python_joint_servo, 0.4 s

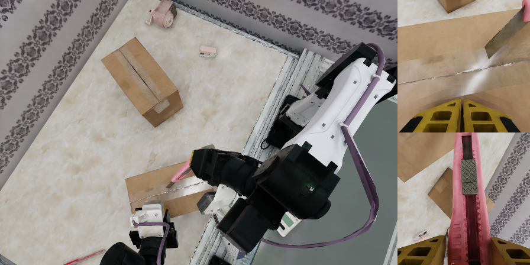R joints 75 94 101 -86 46 -39, 194 -34 292, 74 -5 -67, 64 35 68, 34. L joints -19 62 48 -39 26 27, 236 131 177, 34 -60 -72, -85 -52 3, 0. Camera 171 6 767, 11 -17 -98, -89 -46 -2
right.servo_j([1.316, 1.637, 1.763, -1.494, 0.810, -0.680])
right.gripper.move(0.034)
left.servo_j([-0.335, 1.081, 0.841, -0.681, 0.460, 0.478])
left.gripper.move(0.000)

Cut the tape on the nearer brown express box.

right.servo_j([1.320, 1.624, 1.758, -1.492, 0.821, -0.681])
right.gripper.move(0.000)
left.servo_j([-0.331, 1.113, 0.810, -0.693, 0.421, 0.488])
